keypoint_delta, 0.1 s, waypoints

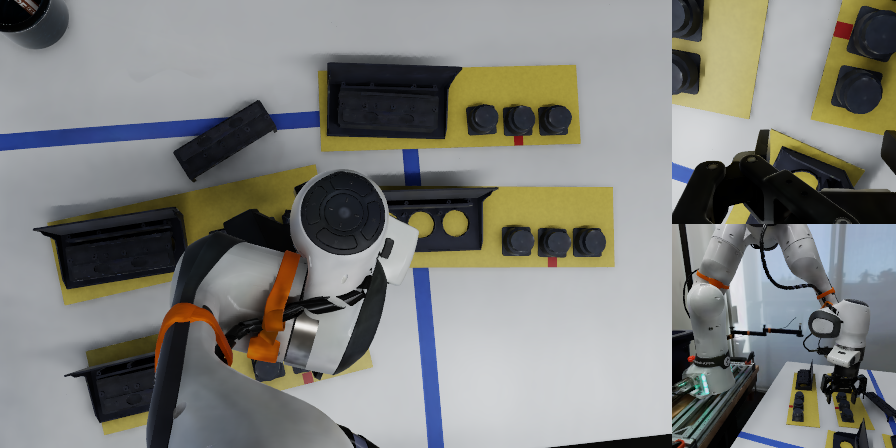R 41 877 21, 1 100 -6, -41 6 91, 83. Camera 966, 6 100 5, 100 -6 0

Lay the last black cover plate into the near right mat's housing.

R392517609528490489502507483
